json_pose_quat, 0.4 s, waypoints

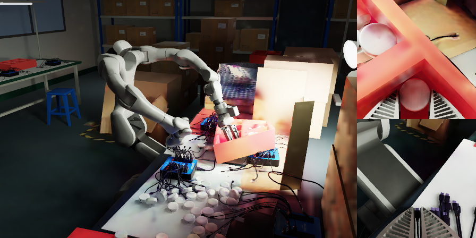R 307 -45 21, -47 56 -68, 77 64 0, 8. L 707 -49 113, 46 -15 -88, -39 -92 -5, 48. Camera 952 -1672 845, -32 88 -34, 94 34 0
{"right": {"position": [0.307, -0.045, 0.021], "rotation": [0.360, -0.391, -0.830, -0.168], "gripper": 0.008}, "left": {"position": [0.707, -0.049, 0.113], "rotation": [0.025, 0.948, -0.199, 0.246], "gripper": 0.048}}

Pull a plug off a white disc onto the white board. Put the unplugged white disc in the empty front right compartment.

{"right": {"position": [0.307, -0.044, 0.021], "rotation": [0.363, -0.393, -0.828, -0.171], "gripper": 0.000}, "left": {"position": [0.709, -0.051, 0.102], "rotation": [0.024, 0.948, -0.202, 0.245], "gripper": 0.005}}
